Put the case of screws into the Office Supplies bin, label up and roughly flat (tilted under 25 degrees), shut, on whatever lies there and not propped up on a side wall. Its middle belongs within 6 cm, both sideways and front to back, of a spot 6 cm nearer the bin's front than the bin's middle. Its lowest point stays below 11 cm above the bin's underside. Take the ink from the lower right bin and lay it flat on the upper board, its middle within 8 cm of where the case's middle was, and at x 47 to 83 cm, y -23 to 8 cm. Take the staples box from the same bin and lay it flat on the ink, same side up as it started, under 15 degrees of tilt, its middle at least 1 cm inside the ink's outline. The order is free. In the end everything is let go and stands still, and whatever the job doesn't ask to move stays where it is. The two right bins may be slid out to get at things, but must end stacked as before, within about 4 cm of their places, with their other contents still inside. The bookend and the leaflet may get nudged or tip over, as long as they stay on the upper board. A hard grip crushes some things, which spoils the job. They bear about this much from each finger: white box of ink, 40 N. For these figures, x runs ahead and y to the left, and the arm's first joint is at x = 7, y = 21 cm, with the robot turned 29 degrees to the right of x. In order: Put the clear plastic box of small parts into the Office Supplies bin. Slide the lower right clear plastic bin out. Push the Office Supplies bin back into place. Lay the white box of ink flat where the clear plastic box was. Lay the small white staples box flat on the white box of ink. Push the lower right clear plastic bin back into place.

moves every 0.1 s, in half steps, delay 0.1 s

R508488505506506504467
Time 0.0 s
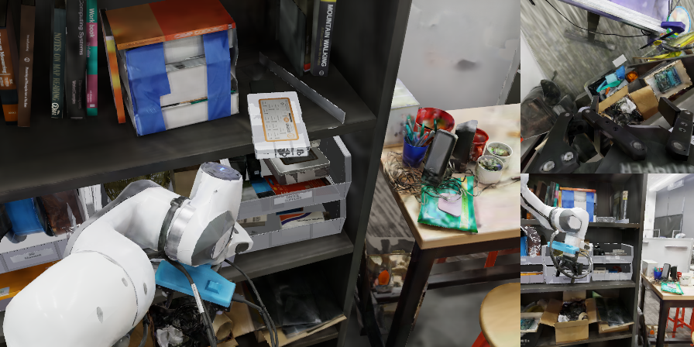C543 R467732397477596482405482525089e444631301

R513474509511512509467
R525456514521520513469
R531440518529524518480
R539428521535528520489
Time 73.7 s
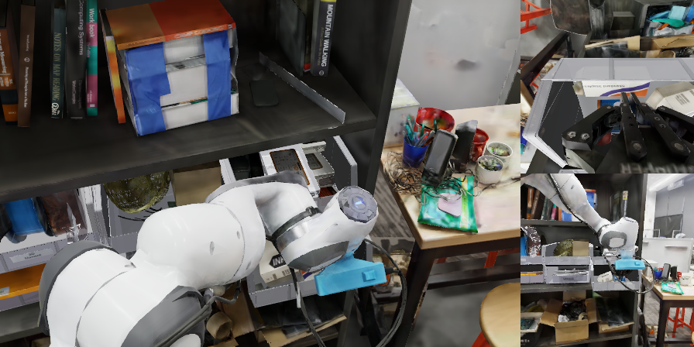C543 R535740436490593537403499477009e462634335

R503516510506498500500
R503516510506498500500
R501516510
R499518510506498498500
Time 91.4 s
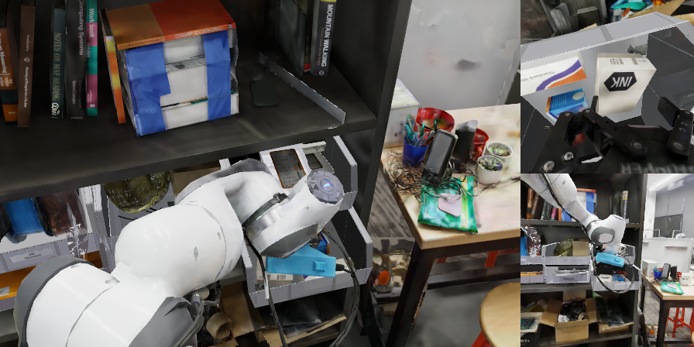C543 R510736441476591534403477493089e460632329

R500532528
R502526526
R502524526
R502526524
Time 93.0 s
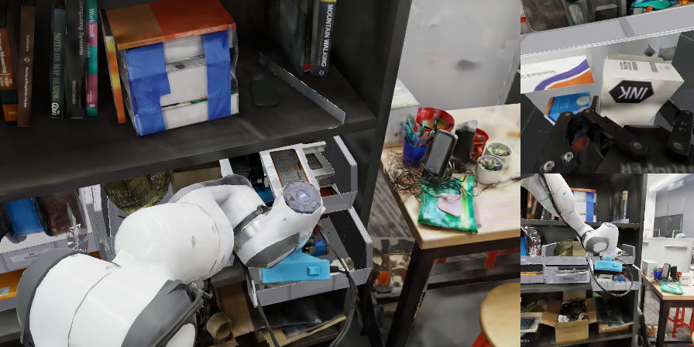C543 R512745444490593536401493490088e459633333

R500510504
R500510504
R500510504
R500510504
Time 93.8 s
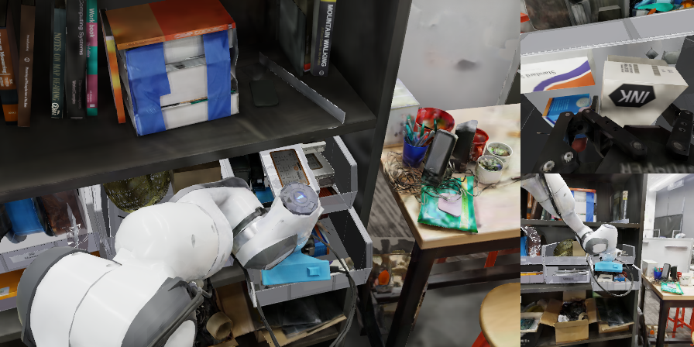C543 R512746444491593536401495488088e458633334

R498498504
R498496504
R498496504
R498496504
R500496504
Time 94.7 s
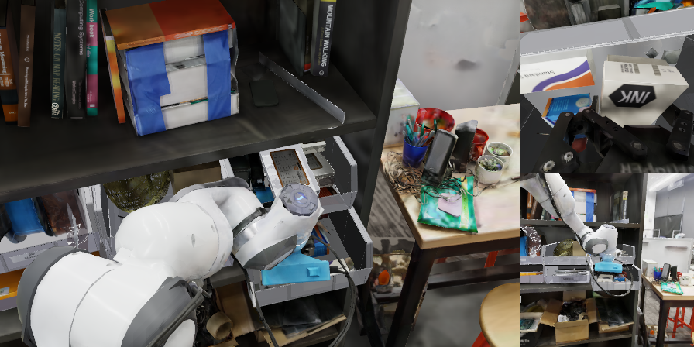C543 R512746445490593536401494488088e458634335

hold
R500498502500500500460
R500498502500500500460
R500498500500500500460
R504500496498500500460
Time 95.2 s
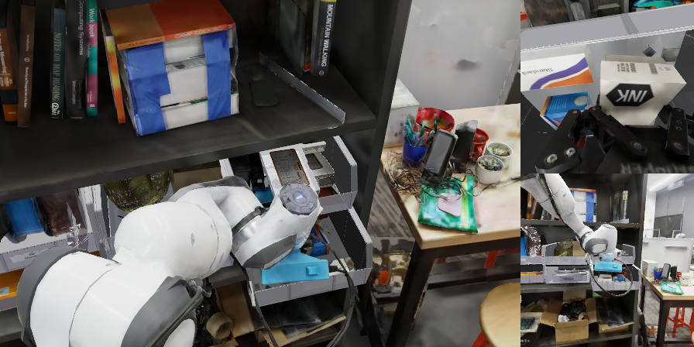C543 R511746445490593536401494488077e458634335

R506500494498500500460
R506500494498500500460
R508500495
R508500497
R508500497
R506500496
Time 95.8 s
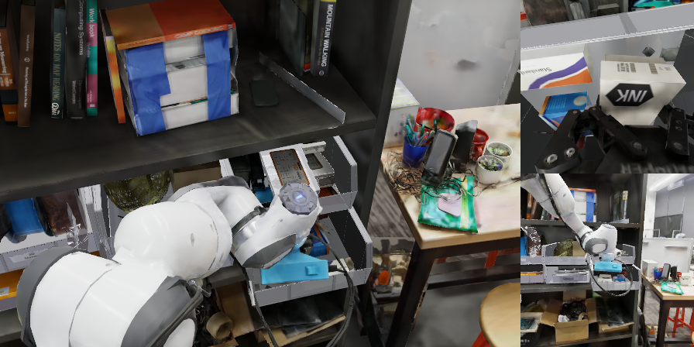C543 R511746445490593536401494488077e458634335

R504500498
hold
hold
hold
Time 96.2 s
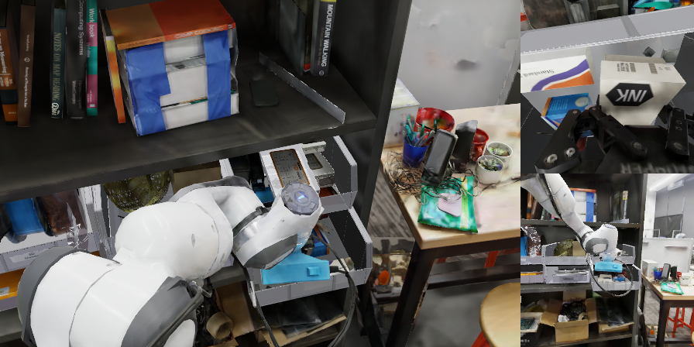C543 R511746445490593536401494488077e458634334

R502492500
R500484500
R500476502
R498468500
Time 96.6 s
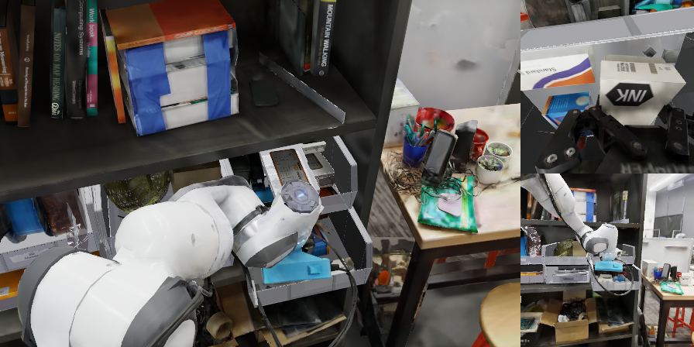C543 R512746445490593535401495487077e459634334

R496472500
R494478498
R494484496
R492488494
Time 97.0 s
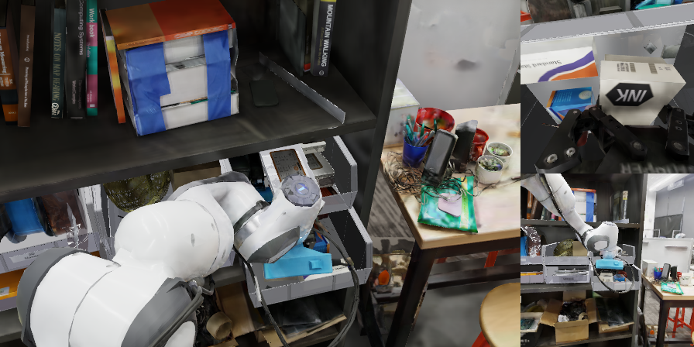C543 R512743446491593535401495486076e459633334

R492490494
R492490495
R492492495
R494498494
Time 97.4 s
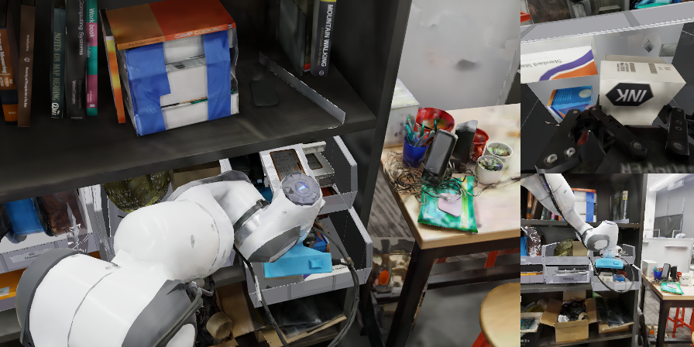C543 R512742446490593535401495487076e459633333

R494502494
R496504494
R498504496
hold
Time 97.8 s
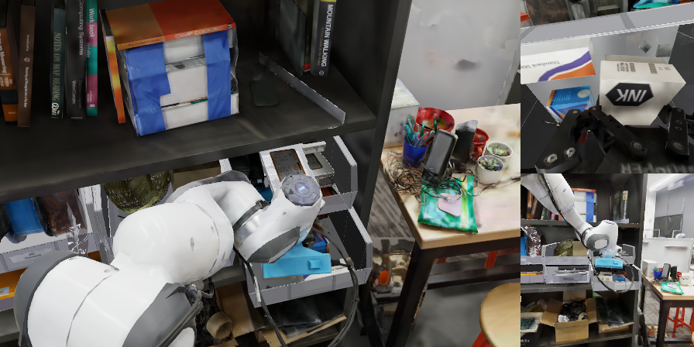C543 R511742445490593535401494488076e459633332

hold
hold
hold
hold
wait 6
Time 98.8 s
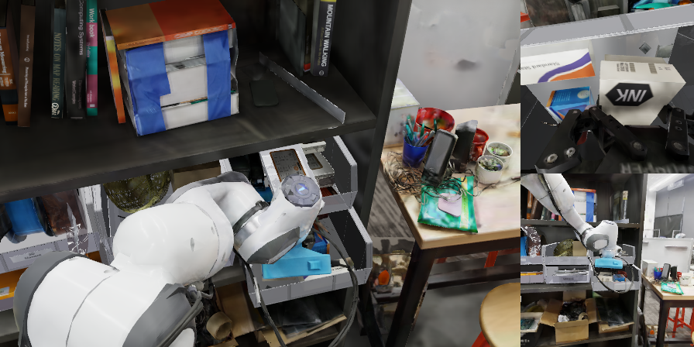C543 R512742445490593536401494488076e459633332

hold
R500486494494498498490
R501470488488496495490
R501452482482496493490
R499440482480496495490
R502438472482496497490
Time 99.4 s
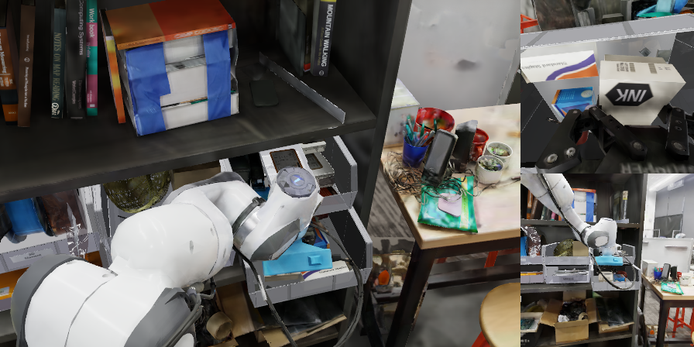C543 R513739443494595530401498486076e459632329

R504444464486496497490
R507456450490496499490
R512466439494496500490
R515470429496496502490
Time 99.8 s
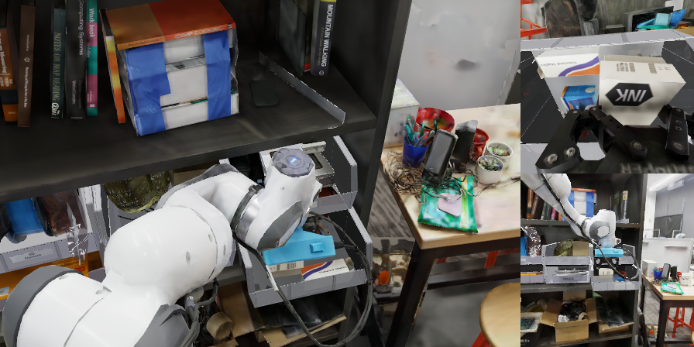C543 R514731438496597525401501483076e459631323

R513472423498494502490
R510462412502492504490
R510450406504490504490
R510436402508488506490
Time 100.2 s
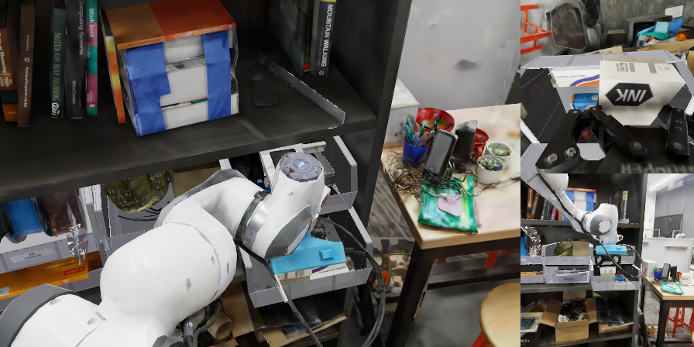C543 R517726429497597525402502482076e459631314

R508428402510488507490
R501408416512486507490
R496394430512484507490
R489376451512482507490
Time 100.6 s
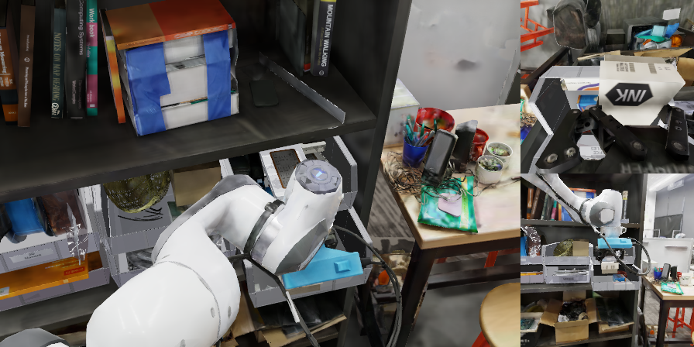C543 R520715417494595529402501478076e458631299

R488364469512482507490
R491354481510482505490
R493350492510482505490
R490348501508484505490
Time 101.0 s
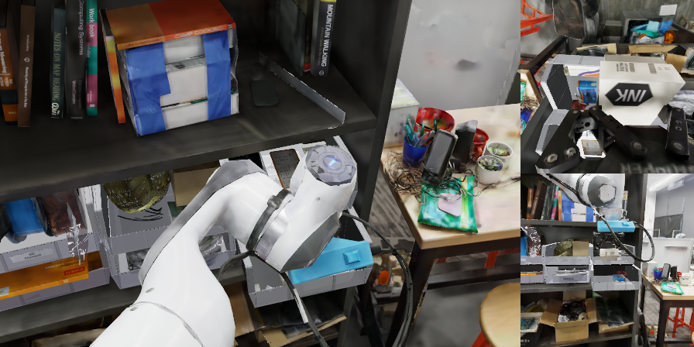C543 R518696411490593535404501472076e457634288

R487348509508484506490
R487348519506486506490
R486348525505486508490
R488348531503488508490
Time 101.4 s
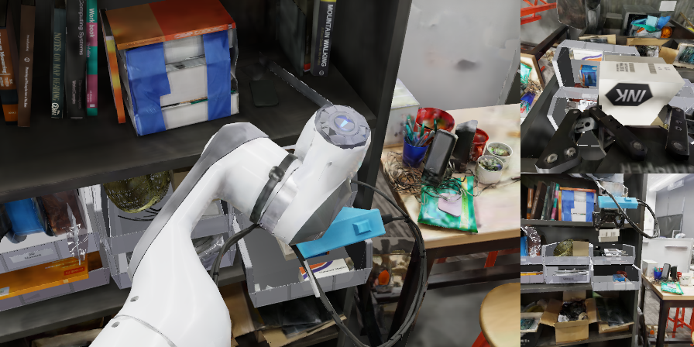C543 R518675410488591539406502467076e457634286

R492348538502490506490
R493352548500490506490
R492354558500492506490
R487388581498492506490
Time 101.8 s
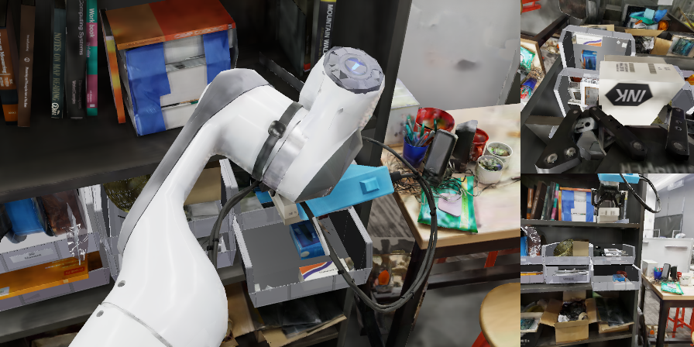C543 R516653411486590542407502464076e459633291

R482420601496492504490
R480452599494494504490
R477480607492494503490
R475494611492494503490
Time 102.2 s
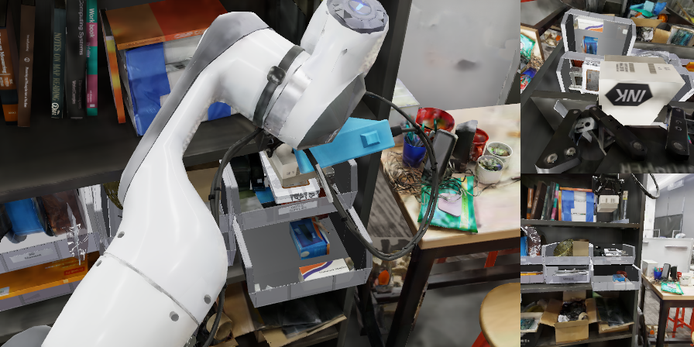C543 R515641420484589542407501462076e461631304

R474500601492496503490
R471502604492496501490
R469504608492496501490
R470502598494494502490
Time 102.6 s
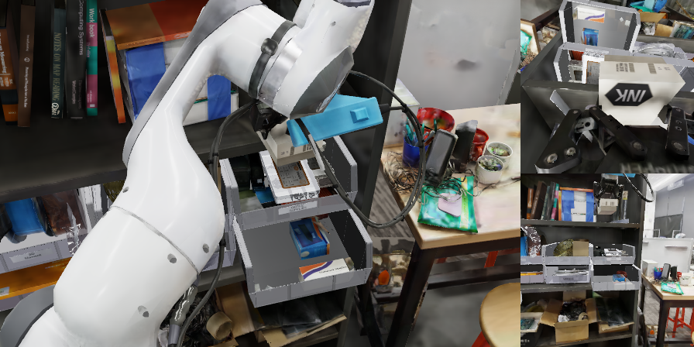C543 R513642433484590540408500462076e461631317

R469504602494494502490
R469506606494494502490
R470506598494494502490
R472510592494494502490
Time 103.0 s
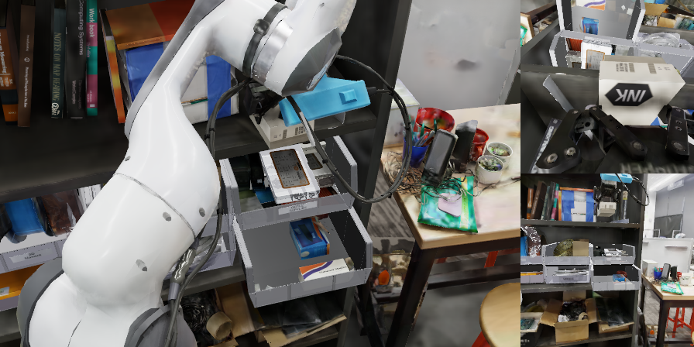C543 R510643445483591539408499461076e460632329

R475514583494496500490
R480514565494496500490
R481518549496496502490
R481522539496496502490
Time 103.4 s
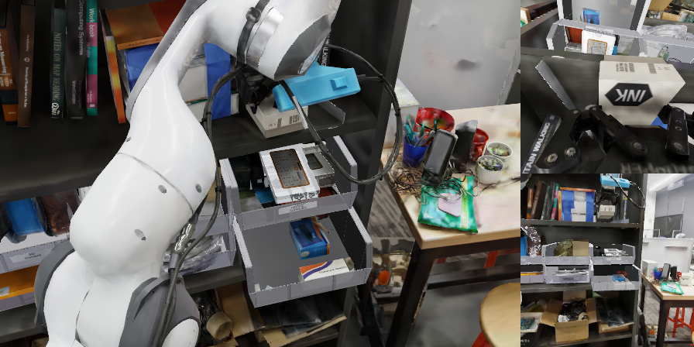C543 R508645454484591537408499461076e460635338

R482524529498496504490
R482524525498496504490
R482526523500496504490
R483530521500496504490
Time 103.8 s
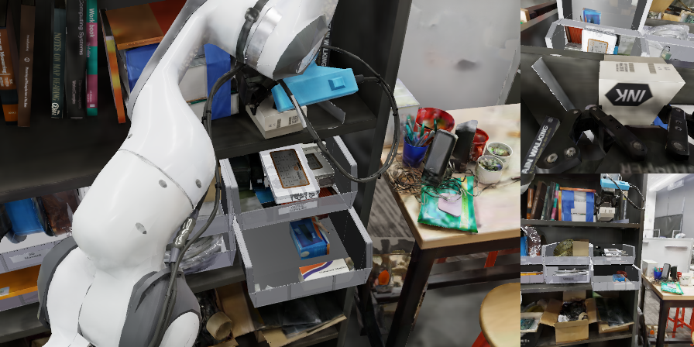C543 R508647455484592536408499461076e460636340

R483532521500496504490
R479532519500494504490
R477526517500494502490
R477520515502494502490
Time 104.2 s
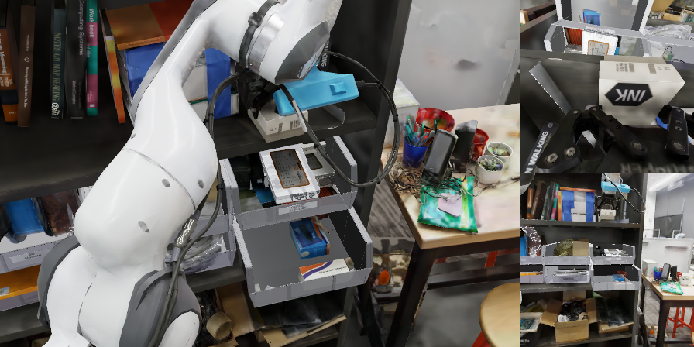C543 R509650456484592535408498462076e460636340

R477514513502494502490
R475512510502492502490
R475510508500492502490
R475510510500492502490
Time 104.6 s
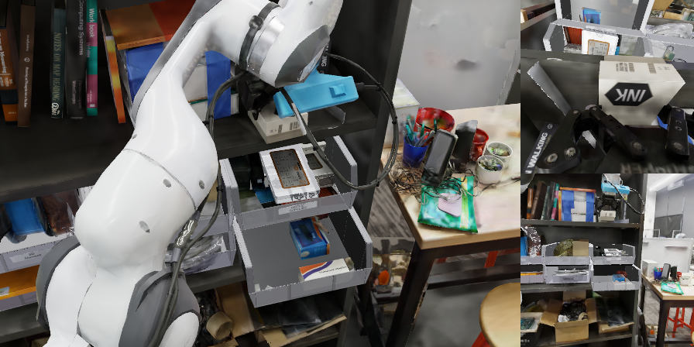C543 R509651457483592536407498462076e460636340

R479510509500494502490
R486510507
R492508503
R494508502
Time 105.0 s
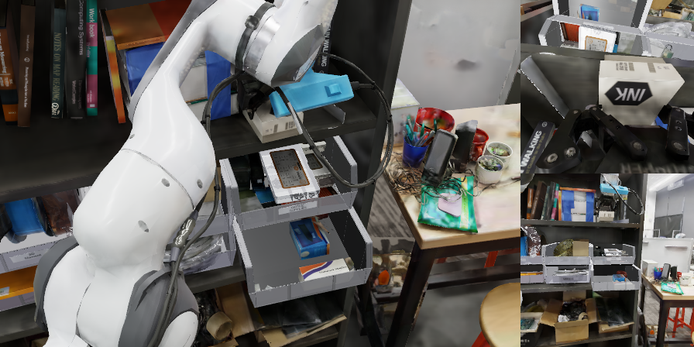C543 R507651458483592536408498460076e460635340

R496508502
R496508502
R496508502500498502514
R496508502500498502513
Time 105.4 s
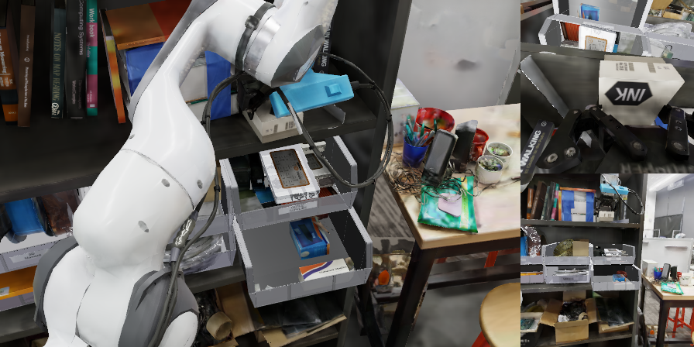C543 R507651458483592536408498460076e460635340

R496508502498500502513
R498504502500500502507
R502492502
R506488502
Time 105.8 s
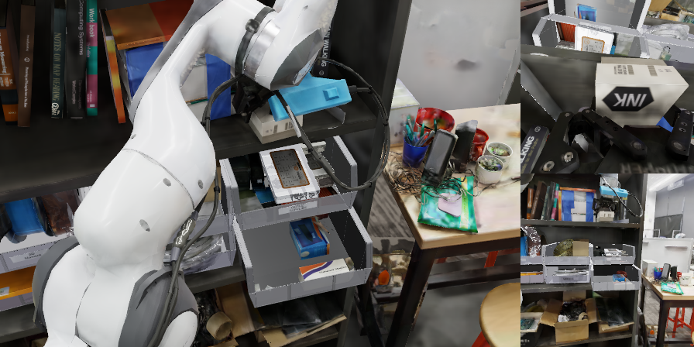C543 R505654458481592534409497459089e460635339

R506488502
R504488502
R504490502
R504492502
